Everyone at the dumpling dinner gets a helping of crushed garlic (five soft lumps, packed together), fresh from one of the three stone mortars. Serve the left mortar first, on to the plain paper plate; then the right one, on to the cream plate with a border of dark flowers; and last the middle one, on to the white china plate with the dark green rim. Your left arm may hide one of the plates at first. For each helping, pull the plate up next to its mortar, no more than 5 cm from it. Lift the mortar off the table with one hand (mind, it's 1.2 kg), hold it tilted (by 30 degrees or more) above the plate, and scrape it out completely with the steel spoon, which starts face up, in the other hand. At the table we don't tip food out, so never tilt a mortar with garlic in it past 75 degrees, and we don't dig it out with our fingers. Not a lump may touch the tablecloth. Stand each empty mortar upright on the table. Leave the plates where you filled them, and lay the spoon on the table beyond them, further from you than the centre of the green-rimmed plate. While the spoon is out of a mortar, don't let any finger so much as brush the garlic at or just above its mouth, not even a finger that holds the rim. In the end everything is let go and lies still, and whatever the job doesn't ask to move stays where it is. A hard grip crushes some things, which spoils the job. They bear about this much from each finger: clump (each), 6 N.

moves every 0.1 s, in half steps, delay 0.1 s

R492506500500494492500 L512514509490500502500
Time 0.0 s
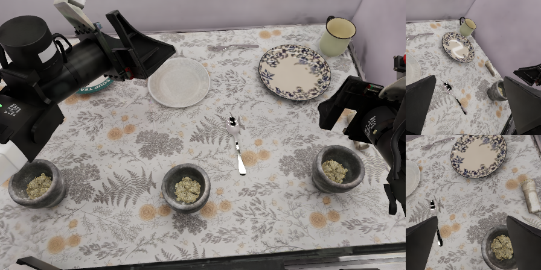C562 R570628333499543590597522490092 L481600348568508573563443448093

R482512499499490482500 L525526517482498503500
R468520495500480466494 L549554530466496506488
R456524494500472452495 L566566537456492508488
R454526492503468438491 L581580534449488512482
R456522492507466430495 L581594530443484515490
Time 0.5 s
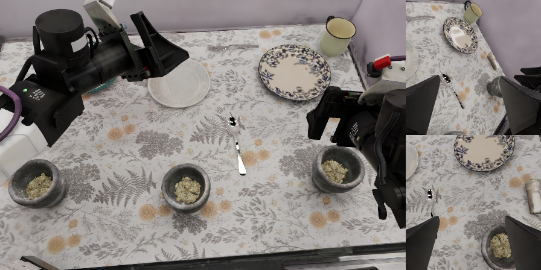C562 R562633331493547588600506505086 L491611353567526570566436460079

R458516492511466426492 L579606520443482521485
R462510492515466427495 L576614511445480526491
R466504490519466427492 L568620497449480532485
R466500488521466427494 L565622487450478536490
R467494486523466427492 L557622477456478540484
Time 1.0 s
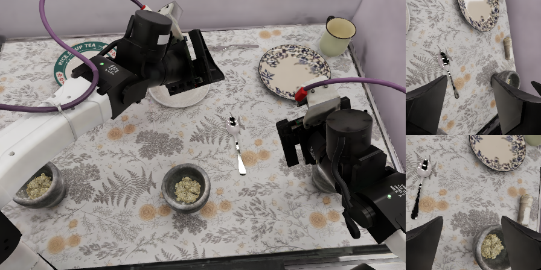C562 R551640327488549586588465532075 L509635354555560558579440487056

R465488484525466427495 L551622468458478544490
R467484480527466429492 L540624458464480548485
R469484479527466429494 L534624451468480551491
R469482475529468429491 L521620443474482553486
R469476473531468431495 L515612441478482553491
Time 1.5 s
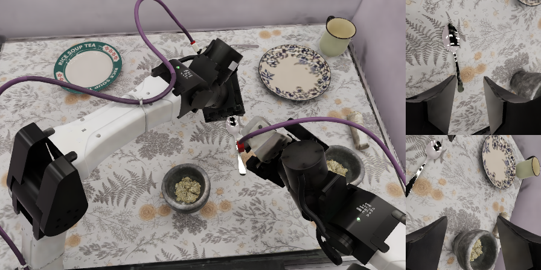C562 R540643320483546587548427549063 L522663345529586543594466506034

R469474469533468431492 L502588448484484547490
R471474467535468434495 L494566460490486542495
R472472465537470434492 L483532477497490528500
R474470461539470436495 L478508493501492518500
R474466457541472436491 L480494501504494510500
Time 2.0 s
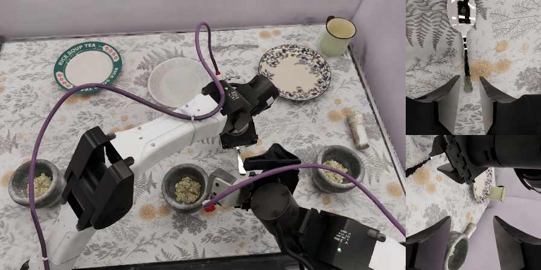C562 R531643311476541588500409542053 L524675338511592537598484511027

R476466455543472436494 L486490505504494508500
R478464455543474440492 L490490506504494506500
R482464455543478444495 L492490506504496504500
R490466463538484456495 L496496504
R495468470532490463500
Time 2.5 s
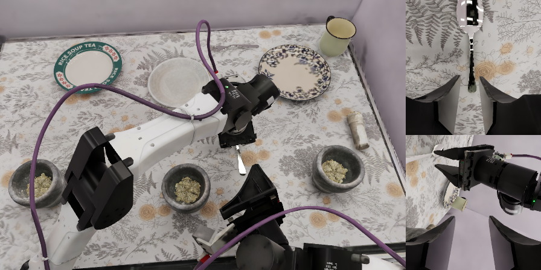C562 R524641302468533589462410520044 L522673339508592539598486513027

R507474486523498477500
R510476496517504489500
R512482503512506497500
R510484502508506500500
R510486500508506500500
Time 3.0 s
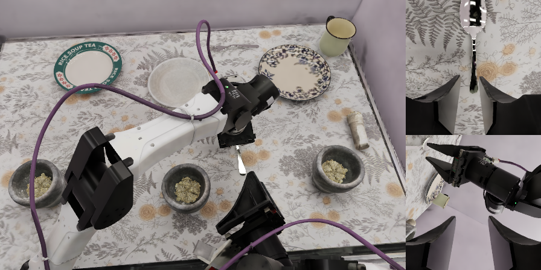C562 R524639300468529590453413512044 L522673339507592539598487514027

R510486500506506502500
R508488500506504502500
R504492500
R502496500
hold
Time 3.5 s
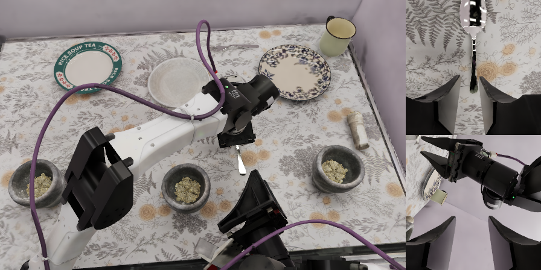C562 R525637300470526592454412510044 L522673339507592539598487514027

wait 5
L504510502
L508518508
L509530512
L511542517500498498500
L511544521
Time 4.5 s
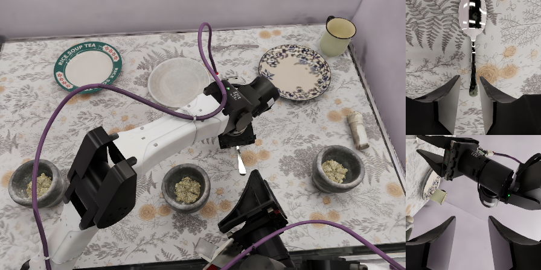C562 R525637300470526592454412510044 L523678339506592539598487514027

L511542523
L505540520
L501538516
L497532512
L496530510
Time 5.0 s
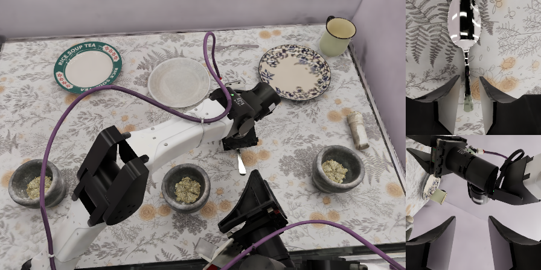C562 R525637300470526592454412510044 L525683341508591540598485514027

L494524508
L490520508
L488516505
L488516503
L488516503
L488516505
L488516503498498502473
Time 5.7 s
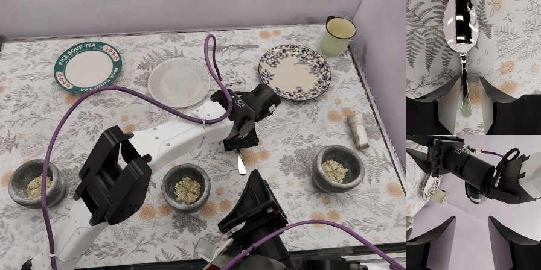C562 R525637300470526592454412510044 L526684342509591540598485514027

L488514503498498502473
L492514504498498502484
L494512500498500502494
L492512496498500504494
L492512496498500504494
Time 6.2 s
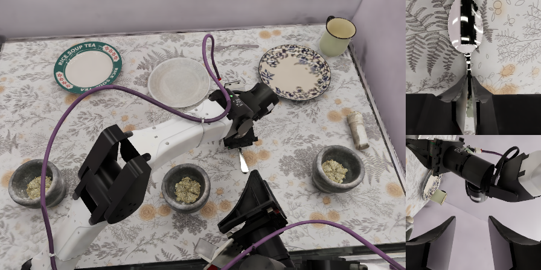C562 R525637300470526592454412510044 L525684343509591541598484514006

L492512496
L490512494
L490500492
L488490489
L487468485496498504494
L483448483494498502494
L473418483490496496494
L467390486487494485494
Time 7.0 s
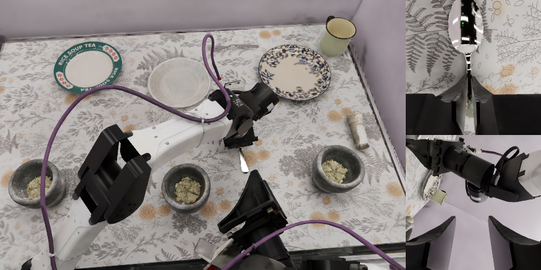C562 R525637300470526592454412510044 L524684342507592539598486514006

L456360496483488469494
L452336506482486455494
R491500512 L446326510478484445494
R481500523 L446330506477484441494
R466498547 L452350498475486443494
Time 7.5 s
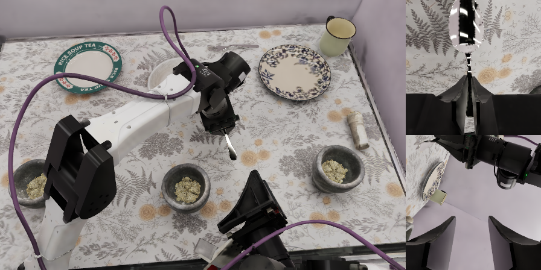C562 R524638300470527591452413510044 L512665347522593530591469528006

R453492566 L460366488472490445494
R444484580502500508500 L475384481476494453494
R432470583503496512500 L485394475482498459494
R433456573505494518500 L497414472489500469494
R439448563507494520500 L507426470495504478494
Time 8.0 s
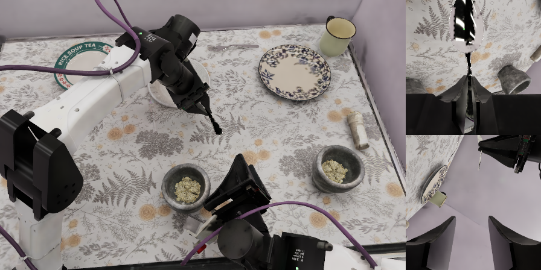C562 R518643314475532591446417514044 L504653350540589520579455541006

R456452540507494520500 L511434472499504484494
R469456525507496518500 L509440476501504486494
R479460515505496516500 L509442480503502488494
R483462511505498514500 L509442484505502488494
R487464511505500512500 L507446486504502490494
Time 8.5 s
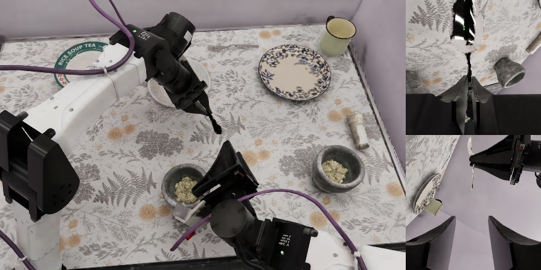C562 R513641317471530591448415512044 L504649347544588518577452542006

R489464514505502514500 L504458490504502492494
R491466512505502512500 L504476496
R494478508504502508500 L504492502
R498492502 L504500504
L502504504
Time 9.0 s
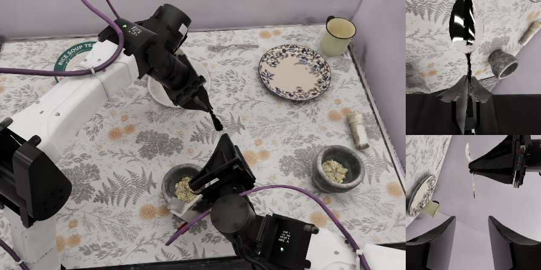C562 R512636318470526592454412510044 L505644346547586519576449540006

L502506504
R500504500 L500510504
R500504500 L500510502
L500510502
L502510502
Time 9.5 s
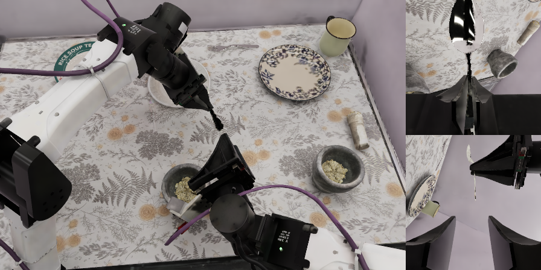C562 R512637318470526592453412510044 L505644346547586519576449540006

L500510502
L500508502
L500508504
L500508502
L500508502
L500508502
L500506502
L500506502
L500504502
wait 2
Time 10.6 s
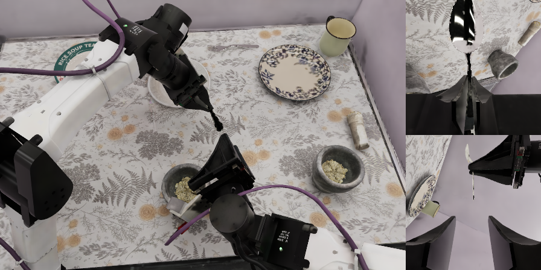C562 R512637318470526592453412510044 L505645346547586519576449540006

hold
R498502510
R495504518498498500500
R491506532
R484508541496494502500
R476508545498492504500
R470508545498492506500
R470506541500492506500
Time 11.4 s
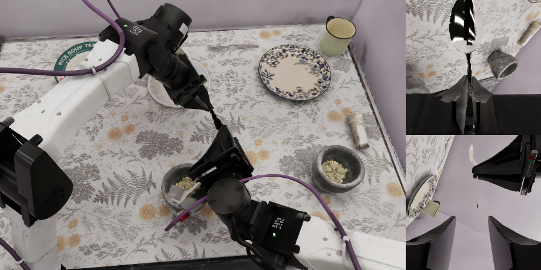C562 R512639326472529592451414513044 L505644346547586519576449540006

R470504537502492506500
R477500529502492506500
R479500523502492506500
R481496515502494506500
R484494509502494506500
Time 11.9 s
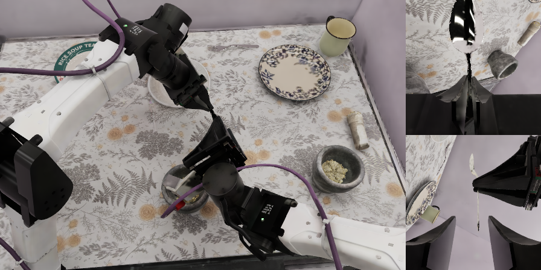C562 R509641331471529591451414512044 L505644346547586519576449540006

R488494505502494506500
R490494504502496506500
R492494504502496506500
R492496504500496504500
R494498502500496504460
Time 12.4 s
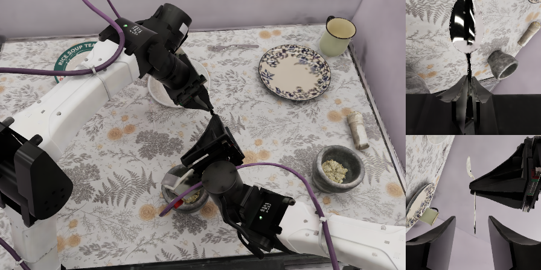C562 R508641332469528591452413511037 L505645346547586519576449540006

R496498502500498502460
R498500500500498502470
hold
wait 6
L500500498500500500518
L500500498500500500518
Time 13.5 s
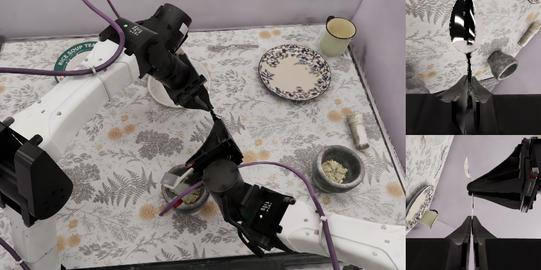C562 R507640332468528591453412511002 L505645347547586519576449540007

L500500498500500500516
hold
R502502500 L500496502
R502504500 L500496502
R502504500 L500496500
R502502500 L502496500
L500496500
R502502500 L494486498
L488474495
L478464493506506502500
L468454489510514502500
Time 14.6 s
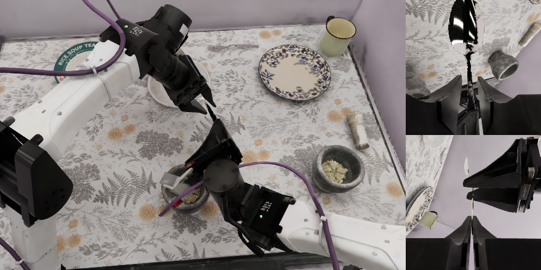C562 R507640332467528590454412510002 L504645346546587519577450540023

L458456492520530505500
L450462496530544507500
R506504500496504510499 L448474500540558510500
R512506503491508520499 L446484502548570512500
R522510505482516539499 L440492505551576516500
